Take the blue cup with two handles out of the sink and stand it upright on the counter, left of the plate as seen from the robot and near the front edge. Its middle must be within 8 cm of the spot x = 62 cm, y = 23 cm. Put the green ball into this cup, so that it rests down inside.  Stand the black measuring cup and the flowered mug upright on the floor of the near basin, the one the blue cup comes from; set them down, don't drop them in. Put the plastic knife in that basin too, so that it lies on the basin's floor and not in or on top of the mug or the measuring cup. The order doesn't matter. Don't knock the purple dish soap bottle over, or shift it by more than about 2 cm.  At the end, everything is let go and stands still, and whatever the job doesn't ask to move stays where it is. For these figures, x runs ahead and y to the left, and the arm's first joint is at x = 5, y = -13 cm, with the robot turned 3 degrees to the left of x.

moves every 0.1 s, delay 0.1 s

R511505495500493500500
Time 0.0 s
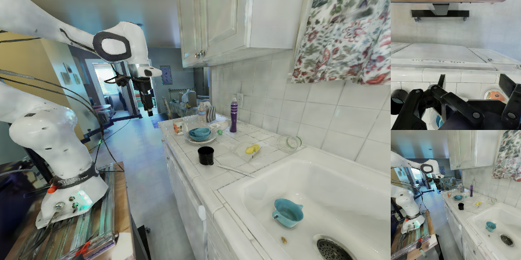C523 R439539400496599510450490586088e344455329

R522510490500487499500
R534514484499481499493
R543517481499477499493
R547518481499475499492
R549518482499474499500
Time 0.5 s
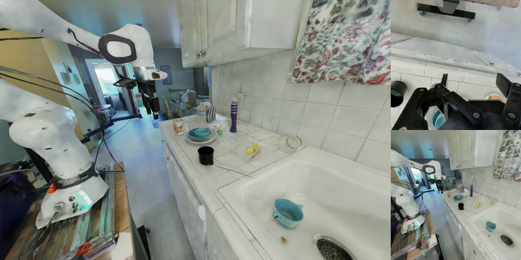C523 R448543395495599509433490574080e350452331

R549518482499473499494
R549518483499473499500
R549518483499473498493
R549518483498472498500
R549518483498472498494
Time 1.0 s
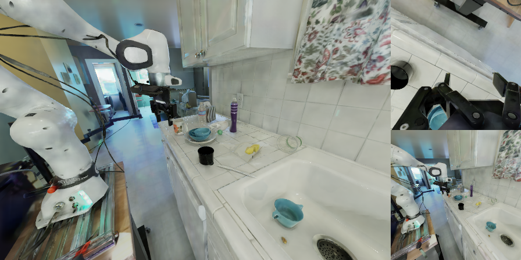C523 R463550387494600507413491549070e364448336

R549518483498472498500
R549518482499472498492
R550518481499472498500
R550518481499473498494
R550518481498473497500
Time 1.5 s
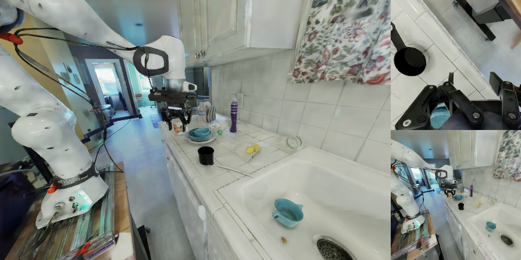C523 R480557380494600504401493515060e379446343

R550518481498472497494
R550519481498472498500
R550519481499472498494
R551519482499472498500
R551519484500473498494
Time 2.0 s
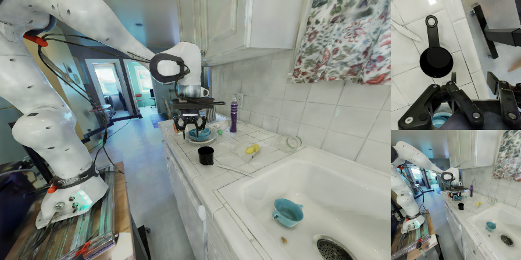C523 R495564372495600500402495482052e392448350

R550519484501473498500
R550519484501474498493
R551520482501474498500
R551520481501474498494
R551520481501474498500
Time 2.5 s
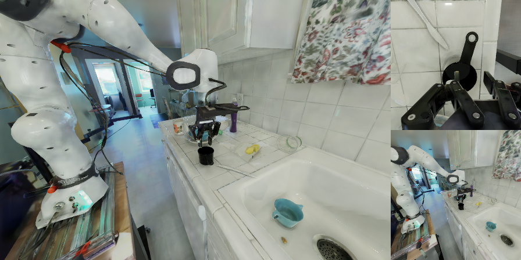C523 R511570365497600499413497451042e405452358

R551520481501473498492
R551520482501474498500
R539515489502481499500
R536514491502483499500
R533512493502484499500
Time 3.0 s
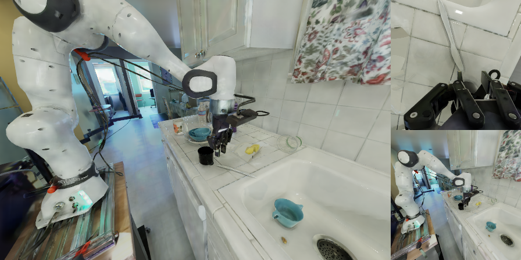C523 R523576359498600498427497431036e416458361

R531511494502484499500
R525509496502488499500
R522508497502490499493
R519507498503491499493
R518506498503491499500
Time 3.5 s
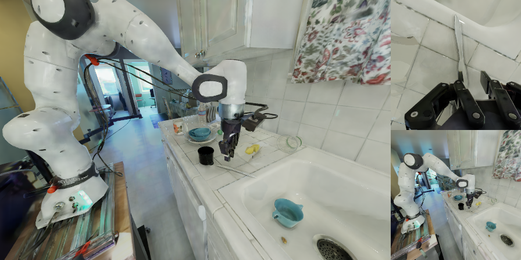C523 R531579356499600498439497421029e423462362

R516506498503492499500
R515506499503493499500
R514506500503494499500
R514505500503494499500
R513505500502495499500e510506490
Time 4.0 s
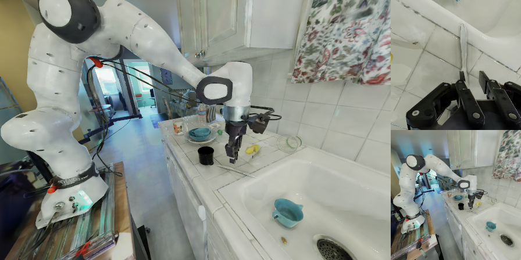C523 R534580354499600498445498417029e426464362

R510504501502496500500e508505490
R507503500502497500500
R505501498
R504500499
R503500499
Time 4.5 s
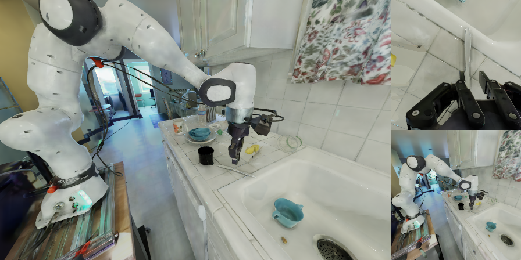C523 R536581355500600500446500416029e427465360

R503501500
R502501499
R501501498
hold
hold
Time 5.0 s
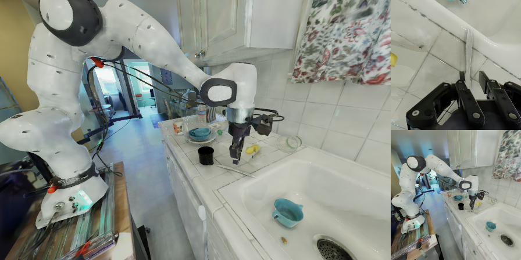C523 R537581355500600500447500415029e428466360

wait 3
R499503501
R498505501
R498507502
R497509502
R497510502
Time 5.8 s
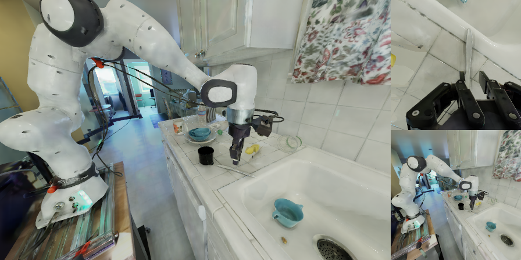C523 R536583355499600500448499415029e429466359

R498510501e501500494
R498510501e501499493
R498510501
R498510500500501498500
R498510501
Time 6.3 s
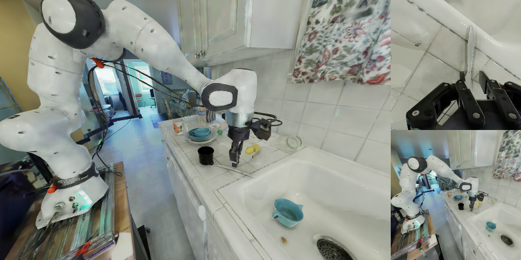C523 R536586355498600500449499414029e430467358

R497511501
R497511501
R496512500
R497512500e500499492
R497511500e500499491
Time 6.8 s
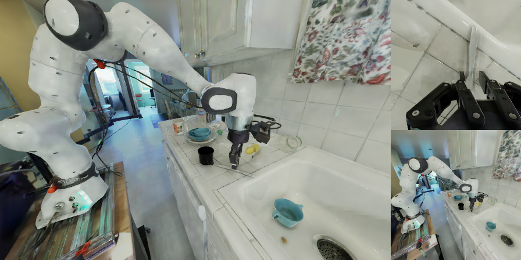C523 R536589356498600500450499413029e431468358

R497511500500502498500
R497511499500503498500
R497510500500503498500
R497510501499503498500
R497509501499503498500
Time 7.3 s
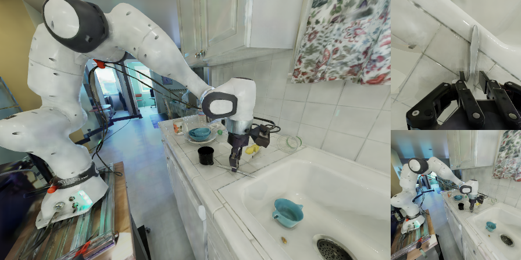C523 R536592355498600501451499413029e432469356

R497509501499503498500
R496509500500503498500e499499494
R496510500500503498500e499499493
R496510500500503498500
R500500500500500500500
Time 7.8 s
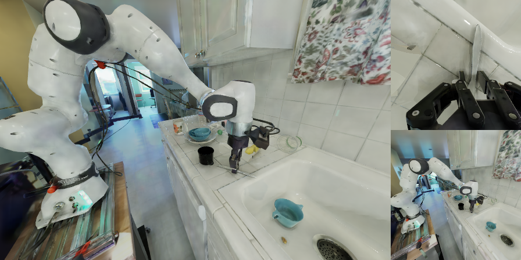C523 R536594356498600501451500413029e433469355

hold
hold
hold
R499499500
hold
R499499500500501500470
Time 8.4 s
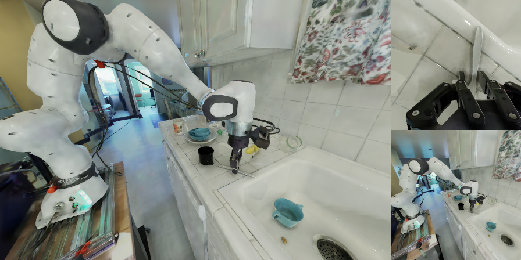C523 R537593356498600500452500413029e433469354

R499499500500501500470
R499499500500501500474
R499499500500501500483
R499499500500501500491
R499499500500501500491
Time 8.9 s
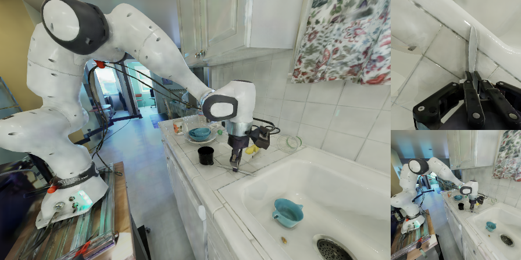C523 R537593356498600501451500413009e433469354

R499499500500500500491
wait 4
R499494500
R499489500
R499479500
R499471500
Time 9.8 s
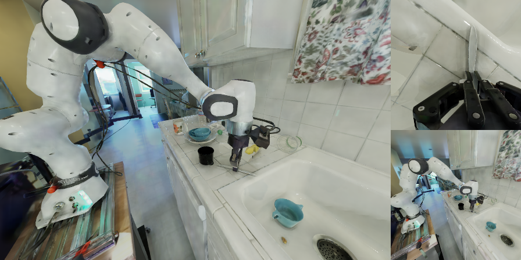C523 R537592356498600500451500413009e432468354

R499465500
R499463500
R499474500e490491493
R499485500e494495494
R499495500
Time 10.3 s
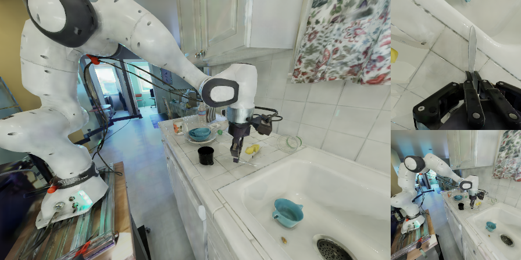C523 R537580356499600500451500413009e428465353

hold
R499502500
R499502501
R500502501
R500502500
R500502500
R500502499
R500502500
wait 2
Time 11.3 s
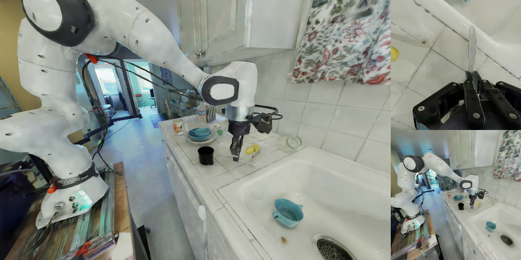C523 R536580356498600501451500413009e428465352

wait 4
R508501488500502500491
R514502477500505500491
R522502466500507500491
R528503459500508500491
R531504458500508500491
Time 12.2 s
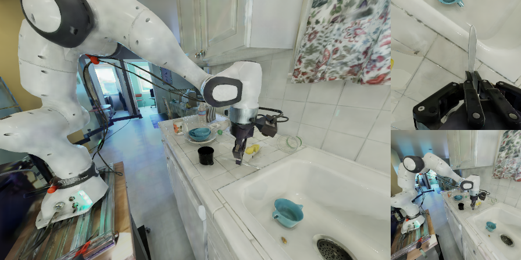C523 R539581348499600500446499416009e430467350

R532504460501508500491
R532505462501508500491
R533504463502508500491e525529482
R533504464502508500491e525531481
R534504464502508500491
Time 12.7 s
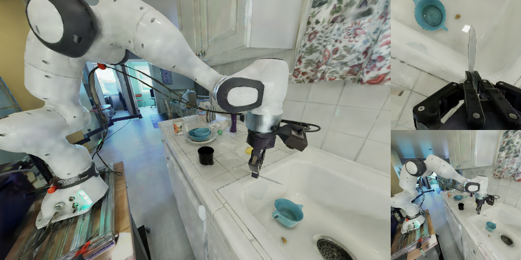C523 R548582331499600499438499421009e437474345

R534506463502508501491
R534508464501508501491
R533517468501509500491
R531525471501509500491
R525536479501509500491
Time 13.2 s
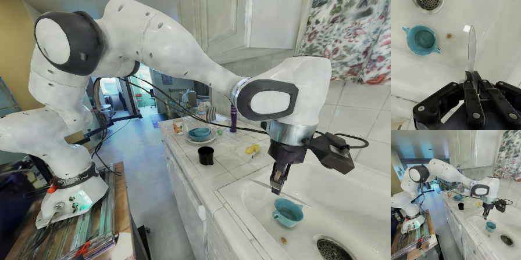C523 R558587316499600499429499429009e445486339

R521543486502509500491
R516548495502509500491
R513549500502508499491
R512549503501508498491
R512548503501508497491
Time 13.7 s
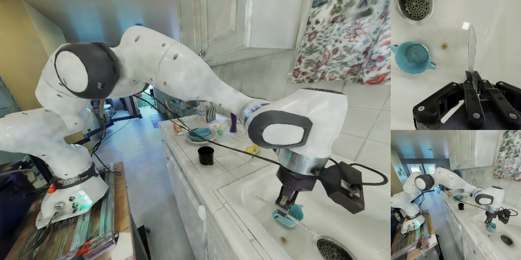C523 R559604313497600500422497437009e450498336

R512548503501508497491
R512548503500508497491
R512548502500508497491
R512549502500508497491
R512549503500507497491
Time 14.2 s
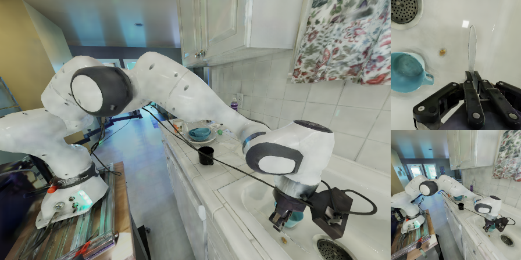C523 R559622313497600500416497445009e453508336

R512549503500507496491
R513535503500505496491
R512532502500504497491
R512527502500503497491
R512526502500503497491
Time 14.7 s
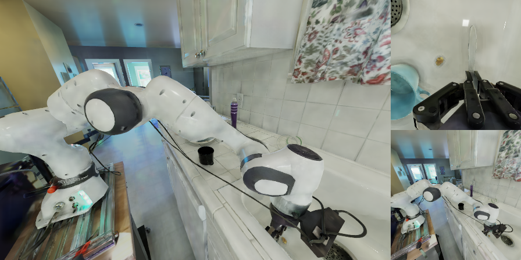C523 R559635313497600501413498450009e455517335

R512522502499502497491
R511520502499501497491
R511517503499501497491
R511515503500500497491
R511513503500500497491
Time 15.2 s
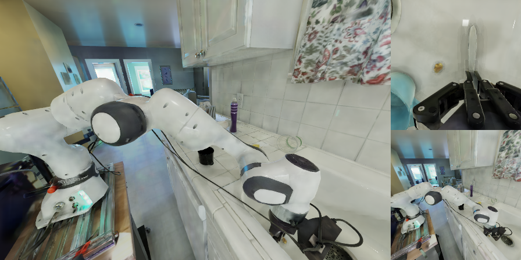C523 R560642313497600501412498452009e456524335

R510513503500500497491
R509510502
R509510502
R509510502
R509508502
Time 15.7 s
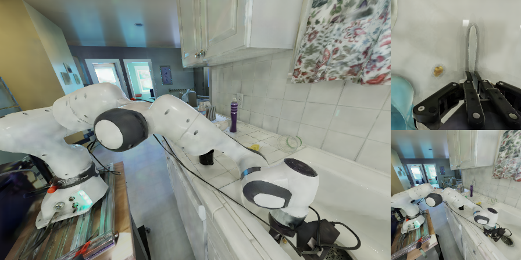C523 R560645313497600500412498452009e456527335

R508506503
R508504503
R508503503
R508502503
R507502503
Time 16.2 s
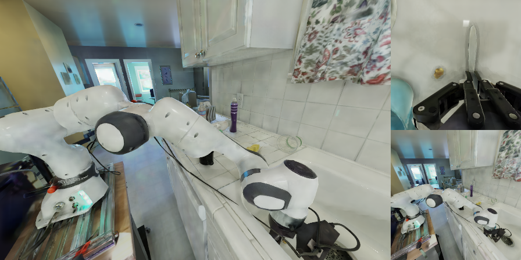C523 R561646313498600501412498452009e456529335

R506502502
R504502502
R502502501
hold
hold
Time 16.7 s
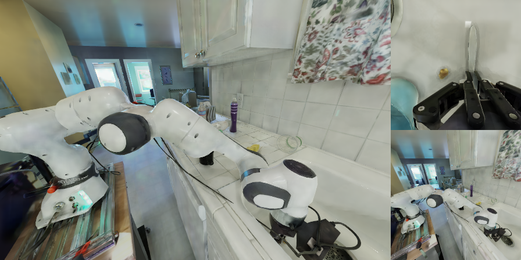C523 R562646314500600500412500453009e456530336

hold
hold
hold
hold
R499501499
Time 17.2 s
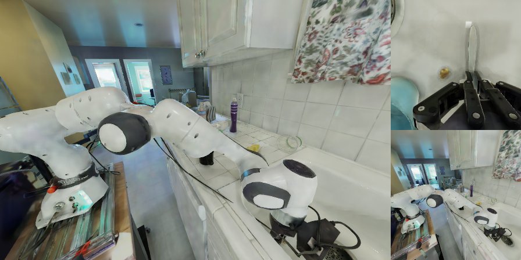C523 R562646314500600500412500452009e456530336

R499501499
R499501499
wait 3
R499501499500500500515
R499501499500500500515
R499500499500500500515
R499500500500500500507
hold
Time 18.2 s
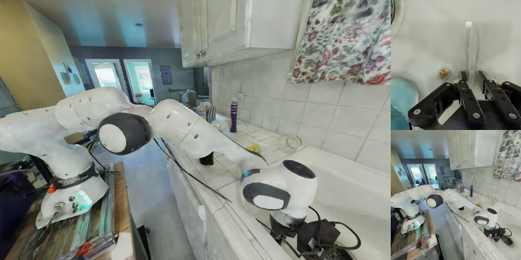C523 R562646313500600500412500452024e456529336

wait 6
R499491500
R499481500
R500468501500496498500
R500455502500491495500
R507449510501487493500
R511448518502485492500
R516452526503483492500
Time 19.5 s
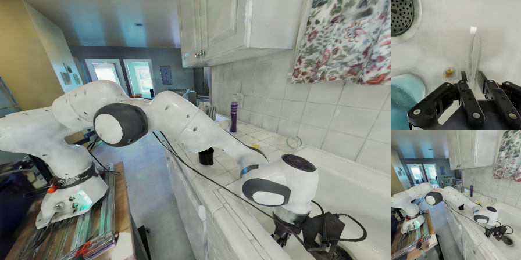C523 R567637312508600500418506443024e456523336

R520458530503483491500
R522463530503482491506
R524465529503482491506
R525466527503483491506
R526466526503484491500
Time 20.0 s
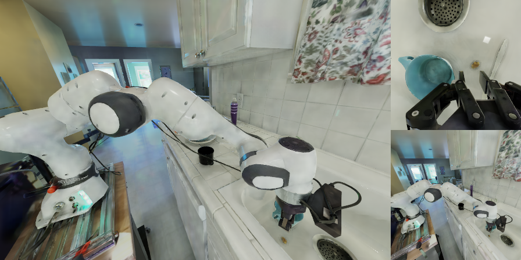C523 R577626323520598507435519426031e455516336

R519472518502489494500
R513479511502493496500e498495491
R507484506501496498500e498495491
R504487503
R504489501
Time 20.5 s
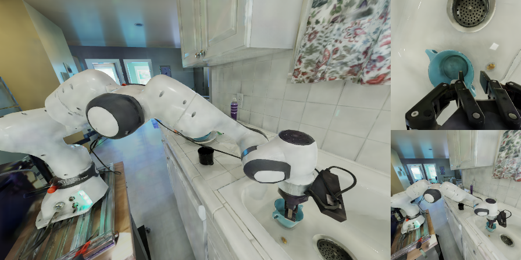C523 R580622326524597510442522422032e455516335

R503490502
R503491503
R502492502
R500495501
R498497500
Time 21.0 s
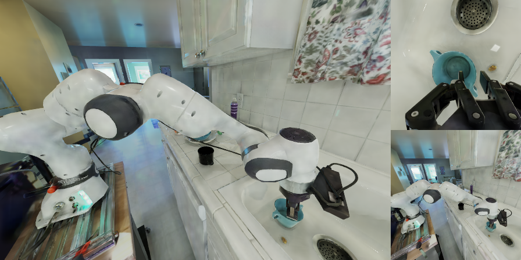C523 R582620327525596511444523421032e455515334

R497499499
R497501499
R497501500
R497501501
R497501501
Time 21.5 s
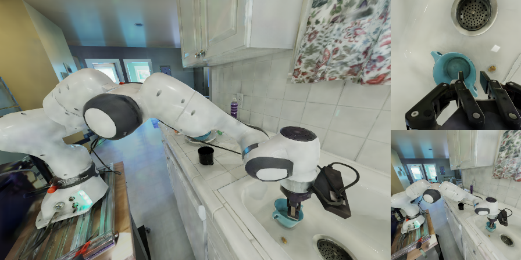C523 R582620326525596510443523421032e455515334

R497501501
R498500501
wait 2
R498513501
R498526502
R498536503
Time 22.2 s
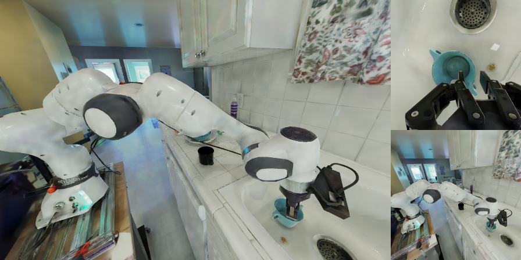C523 R580622327523597511442522421032e455516334

R500542503
R504539502
R510532501499501496500e502535496
R514521499499501495500e501531495
R515513498500501495500
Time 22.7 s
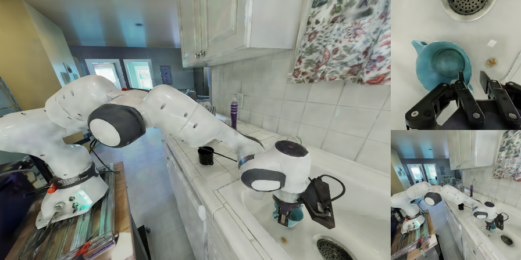C523 R577633329520597510442520421032e455521333

R515507495500501495500
R514503495500501495500
R513503496500501496468
R512503497500501496468
R511504497500501496471
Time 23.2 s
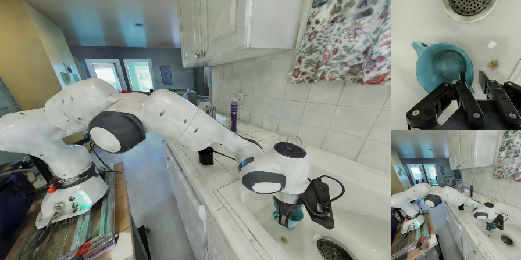C523 R578633328521597510442521421019e455523333

R510505497500501496481
R510506497500501496490
R509506497500501497500
R509506497500501497500
R507506497
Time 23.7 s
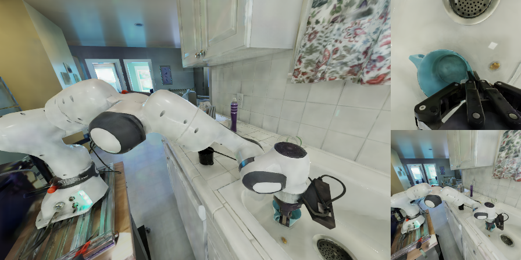C523 R579633328523597510442522422004e455523333

R505506498
R503506499
R502506500
R501505500
R500498500
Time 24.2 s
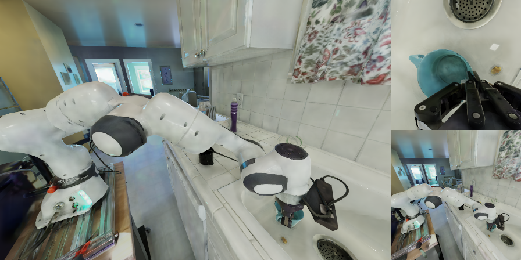C523 R580633327524597510442523422004e455525332

R499491500
R499478500
R499465500e495470490
R498453501e494460489
R495445501500501501496
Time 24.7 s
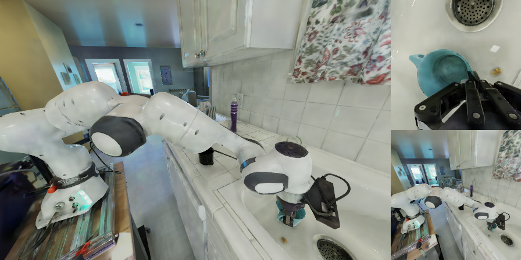C523 R583629327526596510442524422004e455523332

R489443501500502503496
R485444503500502504496
R481445504500501505496
R480447504500501506496
R478448503500502506496
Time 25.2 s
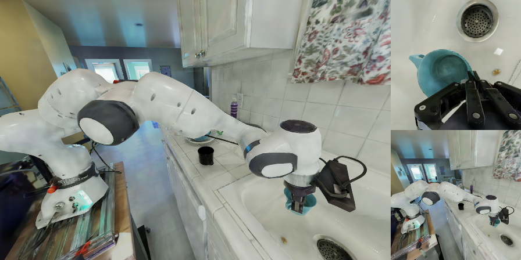C523 R586611327529595509441525424004e454513330

R479448502500502506496
R479448502500502505496
R479448503501502505496
R477449504501502505496
R476450506501502505496
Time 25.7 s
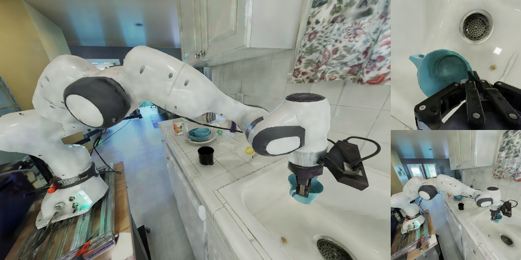C523 R586595326529595508438525425004e451503331

R477462506501502505496
R477475506501501505496
R478486505501501505496
R479493504501500505496
R481494504502500505496
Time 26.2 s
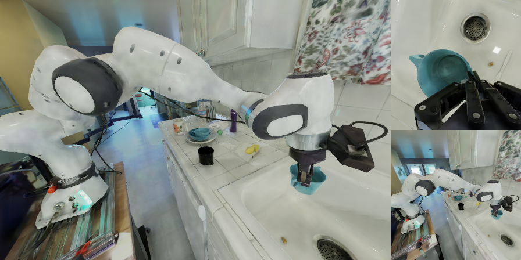C523 R584587327529596507437524426004e449497331

R482493503501500505496
R484492503501500504496
R487492504501500503496
R491496504
R494500502
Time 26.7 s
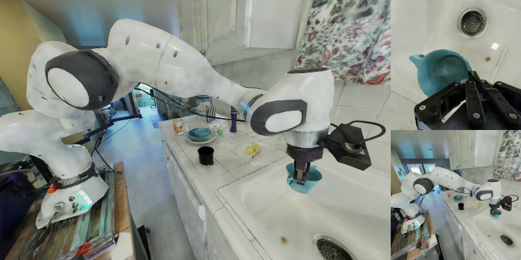C523 R580585328525596508436523427004e448494331

R498503500
R501504498
R503503498
R504501499
R505501500
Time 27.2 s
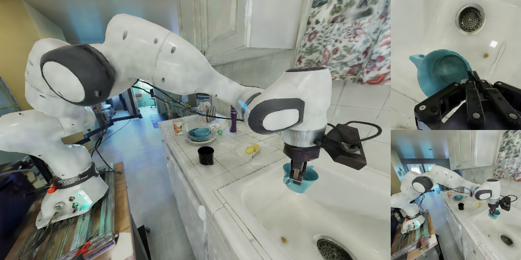C523 R579585328524597508435522427004e447493331

R505500501
R505500501
R505500501
R505500501
R505500500
R505501500
R504501499
R504502499
R503502499
R502502500
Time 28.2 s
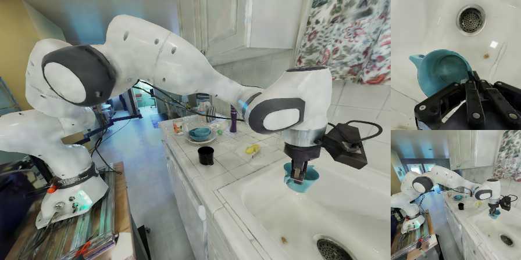C523 R580585328524597508436522427004e447493331

hold
hold
hold
hold
R496479505500501500496
R491460510500503500496
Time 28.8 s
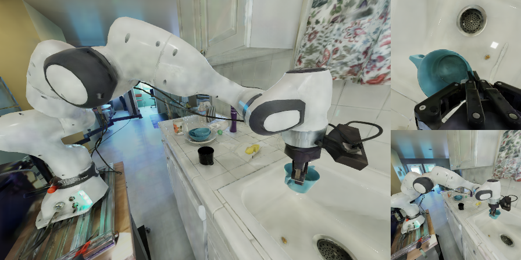C523 R580585328525597508436523427004e447492332

R482444520500505500496
R471435529500506501496
R456440540500507503496
R444449547500508505496
R448469536500506506496
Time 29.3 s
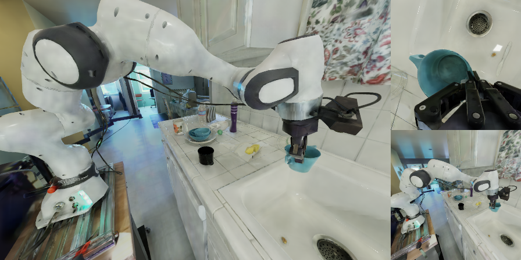C523 R578563340530595507434526430004e441481336

R447481533500506506496
R448489530500506505496
R448491532500506505496
R449490536499506503496
R450489539499506502496
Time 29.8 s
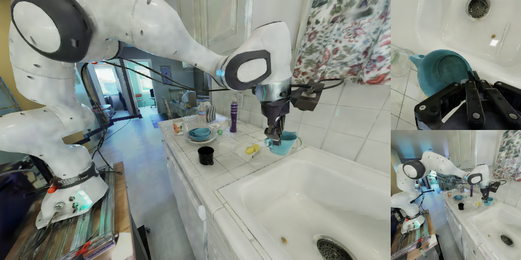C523 R566558352526596507430524433004e432469341

R450489539499506501496
R449489539499505501496
R450489537499505501496
R450489536499505501496
R451490536499506501496
